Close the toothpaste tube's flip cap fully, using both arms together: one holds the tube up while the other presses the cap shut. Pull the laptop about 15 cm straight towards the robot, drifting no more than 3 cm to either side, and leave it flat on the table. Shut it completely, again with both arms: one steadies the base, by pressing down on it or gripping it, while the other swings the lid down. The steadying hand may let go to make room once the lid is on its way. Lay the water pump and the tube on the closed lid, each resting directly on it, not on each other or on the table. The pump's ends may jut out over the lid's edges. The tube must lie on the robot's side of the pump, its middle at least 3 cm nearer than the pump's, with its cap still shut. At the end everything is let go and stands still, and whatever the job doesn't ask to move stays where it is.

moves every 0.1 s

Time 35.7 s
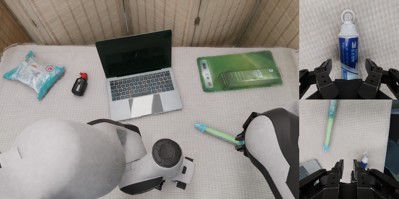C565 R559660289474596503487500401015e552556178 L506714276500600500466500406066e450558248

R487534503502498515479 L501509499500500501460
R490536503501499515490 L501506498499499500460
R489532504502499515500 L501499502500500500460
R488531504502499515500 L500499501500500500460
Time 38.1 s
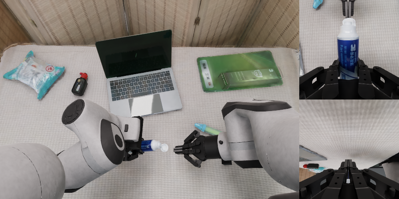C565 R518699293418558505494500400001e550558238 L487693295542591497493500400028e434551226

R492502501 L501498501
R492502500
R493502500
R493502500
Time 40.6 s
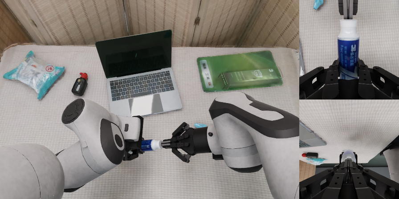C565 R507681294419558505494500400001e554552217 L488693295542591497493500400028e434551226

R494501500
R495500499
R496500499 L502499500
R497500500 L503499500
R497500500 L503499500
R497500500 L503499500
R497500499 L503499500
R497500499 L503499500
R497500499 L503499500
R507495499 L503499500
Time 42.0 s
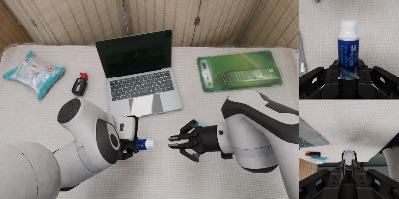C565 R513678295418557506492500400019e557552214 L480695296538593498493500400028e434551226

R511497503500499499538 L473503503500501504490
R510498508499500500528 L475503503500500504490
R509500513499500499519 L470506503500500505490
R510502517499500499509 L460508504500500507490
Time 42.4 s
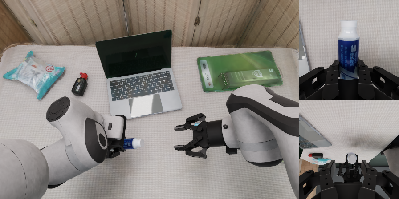C565 R517677299419558506492499400052e556552216 L468697298531595498493500400028e433551226

R508501512 L472505503500500505490
R507501511498500500500 L475504503501500505490
R508502515 L470506503501500506490
R508503520498500499500 L460508504500500507490
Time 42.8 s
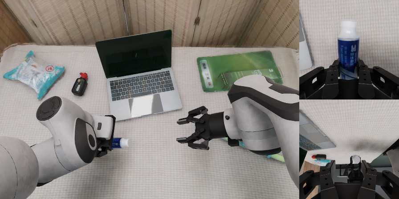C565 R519678305419559505492498400051e555553222 L457699299524597499493500400028e432551227

R506503514 L471505503500500504490
R506502511 L475505504500500504490
R507501514499500499500 L471506503500501506490
R509503519 L460509504500500507490
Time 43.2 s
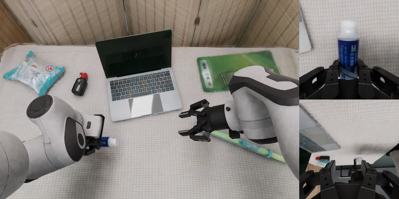C565 R521679312420560505491497400051e554554228 L445702301517598499493500400028e431551230

R506502514 L471506503500500505490
R506502512498500500500 L474505503500500505490
R508502514 L471506503500501506490
R510503519498500499500 L461508505501500507490
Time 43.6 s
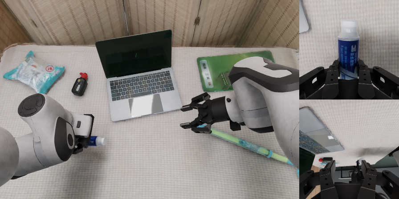C565 R523680318421561504491495401051e552556234 L432704303510600499493500400028e430552234

R507503514 L472506503500500505490
R506501513498500499500 L475507503500500505490
R508501516 L471508504500500505490
R510503521498500499500 L462511504500500506490
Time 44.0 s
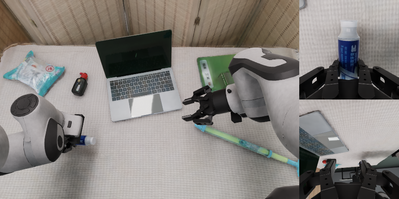C565 R525681325421562503490493401051e551559240 L421707304503600500493500400028e427553240

R511505525498500499500 L474518502500500504490
R511504528498500498500 L490524501
R512503531497501498500 L500521500
R513504530497500498500 L499513500
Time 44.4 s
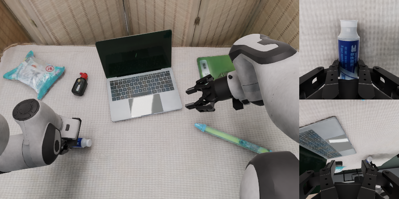C565 R529682337423564502489490401051e550564249 L416715305501600500493500400028e423556251

R513505529497500499500 L498501501
R512505530497500499500
R512504530498500498500 L499500499500500501534
R512504530498500498500 L499500499500500501534
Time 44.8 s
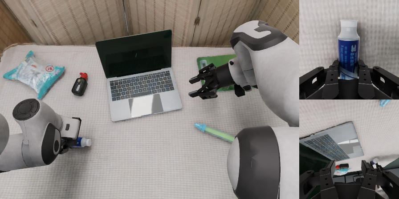C565 R533684349424565501488488401051e550571258 L416715305500600500493500400032e423556252

R512504530497501499500 L499500499500500500534
R512505531497500499500 L500500499500500500526
R510505527 L500485499500501500518
R507503522498500499500 L500470500500500500510
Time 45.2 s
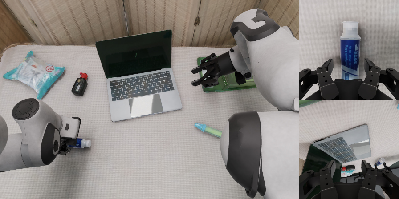C565 R536686361425566499488485402051e551578266 L416712305500600500493500400061e424555248

R506502518 L500459499
R506501511 L500474498
R505503514499500499500 L503484509499499496490
R505504517 L506484522499498492490
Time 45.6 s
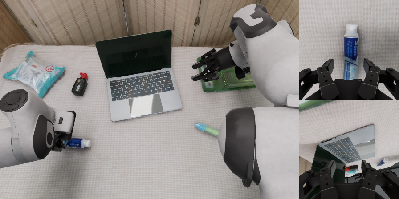C565 R537687367426567499487484402051e552583270 L416701307503600500495500400056e427552235

R504504522498500498500 L507477529498497491492
R503505520 L507486530498497490500
R503504520 L507497530498496488500
R502504521 L508504535498496487500
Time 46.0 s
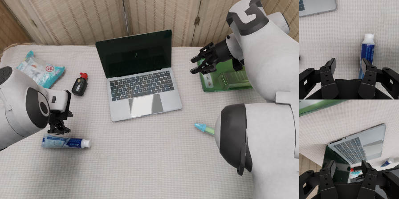C565 R537689376426568498487483402051e553590275 L419697320518598498500498400052e426553240

R503503513 L505501524498498492500
R501503512 L506498524499498492500
R499504514 L507499526499496490500
R497505521499500499500 L507500537498496487500
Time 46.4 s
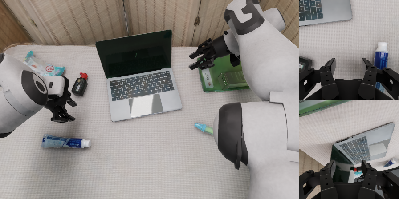C565 R536691382426568498487483402051e554596278 L422696331531595498505496400052e424555249

R500504513 L504501525498498492500
R500503512 L504499523499498492500
R500503514 L506498526499496491500
R496506520 L508500538499496487500
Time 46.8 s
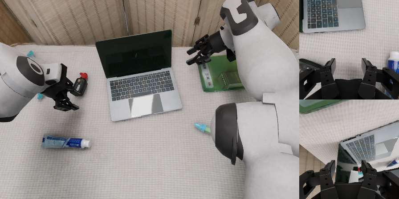C565 R534693389427568498487482402051e555603281 L424696343543590498509493401052e422559259

R498506512 L504502526499498492500
R500503512 L505500522499498492500
R500502515 L507497526499497491500
R497505520 L508498539498496487500e482520527
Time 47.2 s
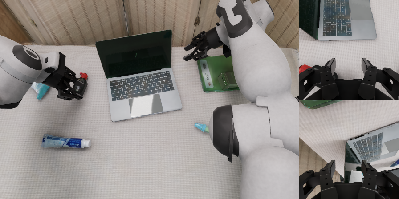C565 R532694395427568498487482402051e556612284 L427696354554584499513490401052e419565268

R498506512 L503502526499498492500e485516519
R503501504 L504500522499497492500
R505497499 L507496526499496491500
R505498498 L509498536498496488500
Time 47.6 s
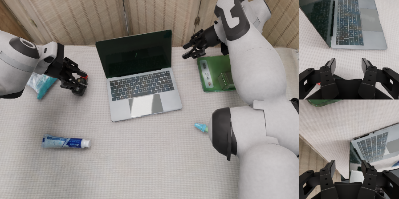C565 R531695397426568498487482402051e557617285 L429696365565576501516487402052e414571275

R503501498 L503502525498498492500
R503501499 L503500517499499494500
R502499500 L505496516500498494500
L505498519499498494500
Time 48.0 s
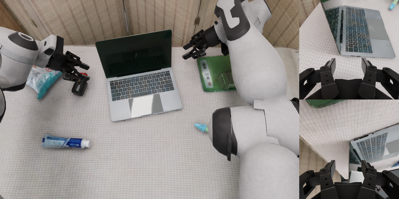C565 R532695397427568497487482403051e557617285 L431696373572570501518484403052e410577281

L501502515499498495500
L501499511499499496500
L502497509500499496500
L502499508499499497500
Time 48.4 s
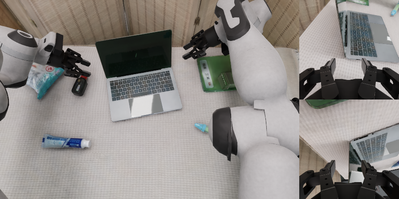C565 R532695397427568497487482403051e557617285 L431696378575566502519482403052e409581284

L502500508499499497500
L502499507
L502498508500499497500
L501499505
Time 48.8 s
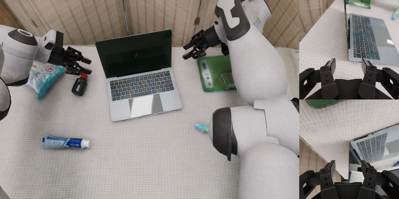C565 R532695397427568497487482403051e557617285 L432696380577564503520481404052e408583286

hold
hold
hold
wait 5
R490510499 L510509500
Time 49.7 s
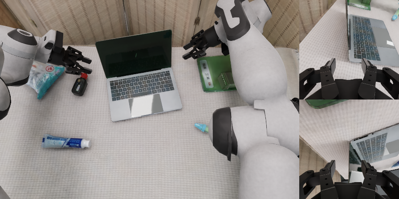C565 R531695397427568497487482403051e556617285 L433696381578563503519481404052e408584286

R479520499499500500500 L521518501499501500500
R471527499 L529524502
R472526500499500500500 L528523504
R480518500499500501488 L520516504500500500488
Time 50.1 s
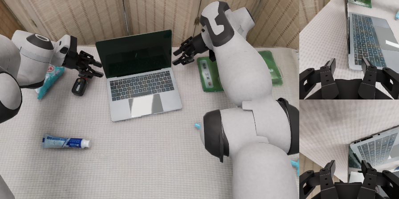C565 R521705396427568496487481403049e552621286 L443705381578563501518479404051e410588290

R485515500499500501488 L515514502499500500488
R487513501500501500492 L513512502500500500491
R486511501 L513511502
R491506501500500500460 L508506501500499500460
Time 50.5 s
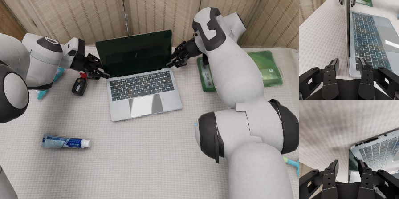C565 R515710395427568496487480403037e551623287 L449709381578563500517479404040e412591292

R498501501500500500460 L502502501500499500460
R503499501500500500464 L498499500500499500460
R501499500499500500475 L499499500500500500468
R500501502500501500485 L501500500500500500477
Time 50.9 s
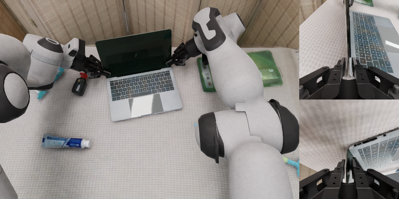C565 R515710395427568495488480403012e551624287 L449709382578563501518479404010e412591292

R500501503500501500488 L501500500500500500486
R500501503500501500488 L501500499500500500494
R500501503500501500488 L501500499500500500495
R500501503 L501500499500500500495
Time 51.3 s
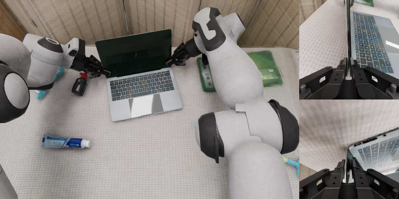C565 R515710395426568495488480403012e551624286 L449709382578563501518479404005e412591292

R500501503
R500501503
R500501503
R500501503
R500501503
R500501503
R500501503
R500501503
R500497499 L500496495
R500494495 L500493491
R499494484 L499493480
R498496476 L498495473
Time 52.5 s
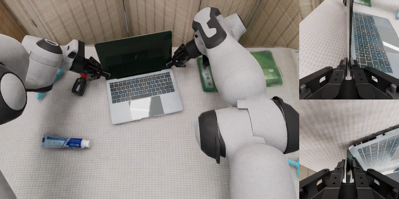C565 R515709391427568495488480403012e549617285 L449708377578563501518479404005e412587290

R497499471 L497498469
R497500472 L497499470
R498499473 L498497472
R498498473 L499497471
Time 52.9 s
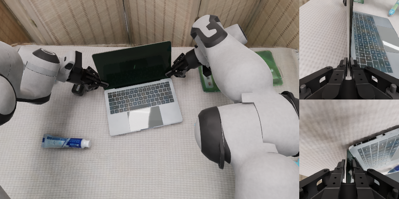C565 R514709378427568495488480403012e547603281 L448708365578563501518479404005e412581285

R498498472 L499497471
R498498473 L498497471
R498498473 L498497472
R498498473 L498497472
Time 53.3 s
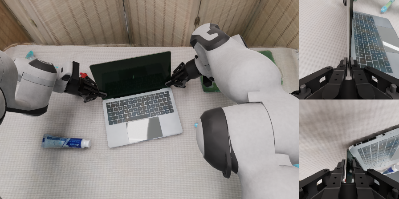C565 R513709366427568495488480403012e546593276 L447708353578563501518479404005e412575280

R498499475 L499498473
R498500477 L499499475
R499503486 L499502484
R499505493 L500503492
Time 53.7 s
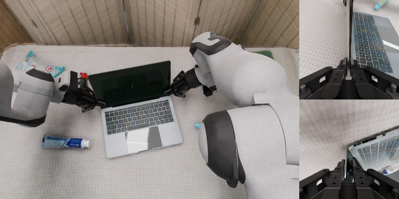C565 R513710358427568495488480403012e545587273 L446709344578563501518479404005e412572276

R500503501
R500501502
R500500502500501500538 L500499501500500500540
R500500502500501500538 L500499501500500500540
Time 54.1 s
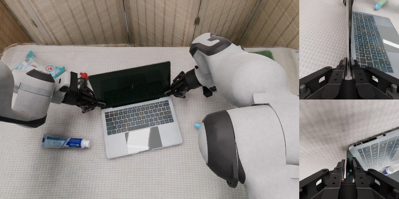C565 R513710358427568495488480403019e545587273 L446709344578563501518479404011e412572276

R500500502500501500536 L500499501500500500540
R499500501500501500526 L498501501500500500535
R499500500500500500517 L498501501500500500526
R500500500500500500507 L500501501500500500518
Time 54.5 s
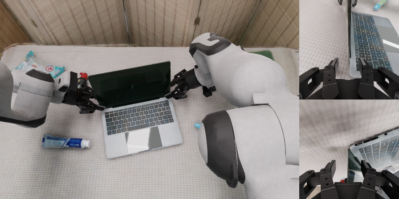C565 R512710358427568496487480403050e545587273 L446709344578563501518479404045e412572276

L500501501500500500510
hold
hold
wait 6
R512492501 L488493499
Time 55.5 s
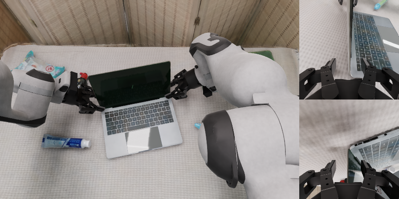C565 R513710358427568496487480403049e545587273 L446709344578563501518479404051e412572276

R525483502 L477485499
R524483502 L478484498
R520482503500499499460 L481484495500500500460
R517483505500498497460 L483487493501500501460
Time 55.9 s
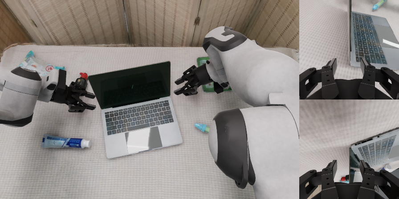C565 R522704360427568496488481403040e549584271 L437704343577563501518480404043e410570272

R516482506500499497460 L482486493501500501460
R511478511502497494464 L492491481505501503461
R502481515503494489475 L505500469508501506470
R496479520503494488485 L511503463510500507479
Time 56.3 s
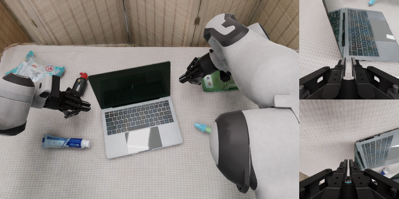C565 R526695365435576494492486401003e548582269 L434702335574567506518489402008e412564265

R498478519503494488494 L512501466508499505488
R505481517503494489500 L514503471506499504500
R503480518503495489500 L517507470506500504500
R498478518503495489500 L521508471504500503500
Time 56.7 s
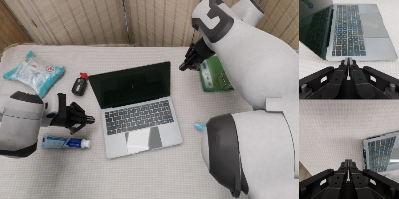C565 R526686373448585494498492400001e544582269 L440704322570571512518498402002e418559257

R499480518502494488499 L523507474
R501480518502494488499 L524508477
R496482516503495488499 L524509476
R492484512503496488499 L524509474
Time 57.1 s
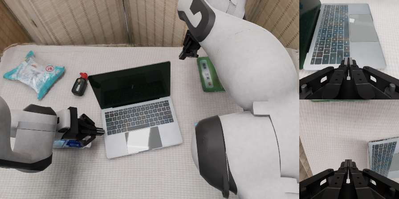C565 R525678379464593494506495400001e540583269 L449708311570571512518499402002e421558256

R488486510503496488499 L524508475
R480490504503497487499 L518508483
R472496497503499486499 L511508490
R467500492503500486499 L506508494
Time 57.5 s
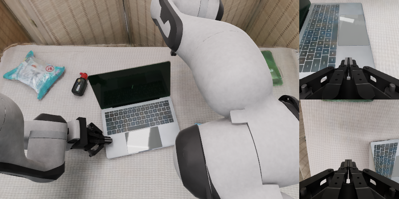C565 R515674380482598496509498400001e533582267 L456711304570571512518499402002e423558256

R482499495502500492499 L504506496
R492498496501501495499 L502503498
R495499497501501495499 L500501501
R482499494501500494499 L500502500
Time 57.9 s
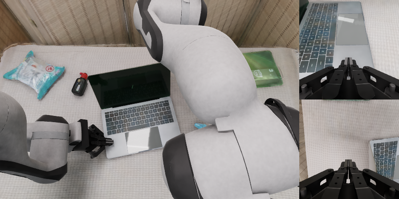C565 R510674378491600497509498400001e529581264 L456712304570571512518499402002e423559258

R480499495502500494499 L500503500
R492500498502501496499 L500503501
R497499499501501497499
R494499498501500497499
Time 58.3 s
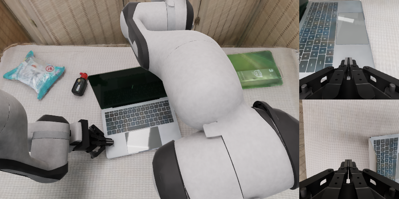C565 R505674377496600499509499400001e525581263 L456713304570571512518499402002e422559259

R492499498501500497499 L500501500
R492499498501500497499
R495499499 L500502499
R496500499
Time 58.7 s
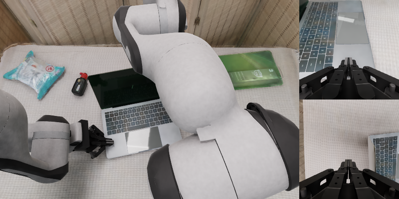C565 R502674376499600499509499400001e523581262 L456714304569571512518499402002e422559259

hold
hold
hold
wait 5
R501496493
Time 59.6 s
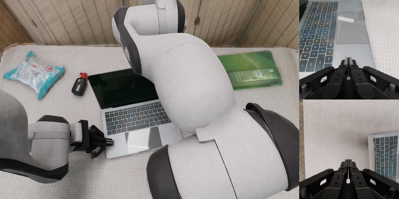C565 R502674376499600500509500400001e523580261 L456714304569571513518499402002e422559259

R503493486 L500502500
R504491479
R505491478
R506492473
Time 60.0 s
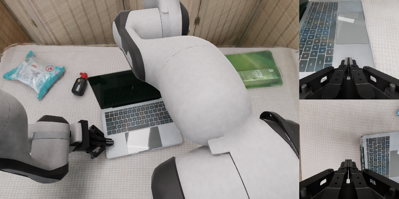C565 R504670368499600500509500400001e526573255 L456714304570571513518500402002e422559259

R507492466
R506494472
R505497473
R505501471
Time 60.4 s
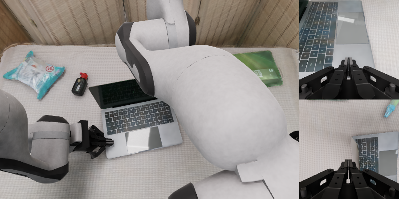C565 R506668356499600500509500400001e530565246 L456714304570571513518500402002e422559259

R505501470
R504503469
R504505469
R504507472
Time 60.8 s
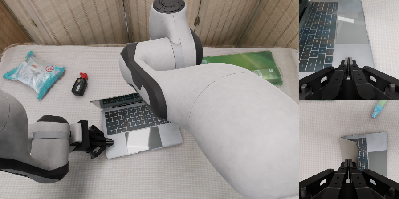C565 R507670344499600500509500400001e535560237 L456714304570571513518500402002e422559259

R503509472
R504512472
R503512474
R503514475
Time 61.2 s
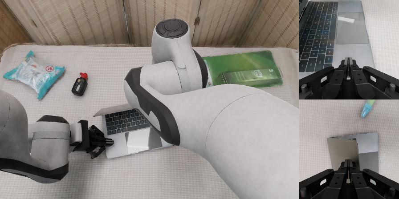C565 R509674333499600500509500400001e539556231 L456714304570571513518500402002e422559259

R503517475
R503517476
R501517480 L492490498
R501516485 L483477496
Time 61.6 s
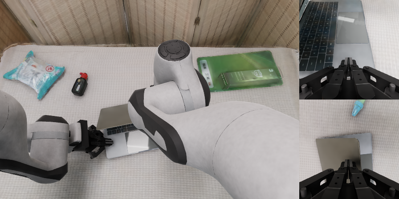C565 R510681324499600500509500400001e541555229 L455712304569571513518500402002e422559258

R501514489 L484476496
R501513490 L481480494
R501512491 L476486493499501501499
R502516488 L467481494500501502499
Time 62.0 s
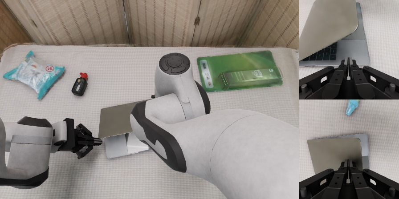C565 R510687319500600500509500400001e541555229 L445704302568572513518500402002e424554246

R502523487 L469481495500503508540
R502526487 L473488496498505514540
R502529488 L477493501497505518540
R502528489 L480494502498505518540
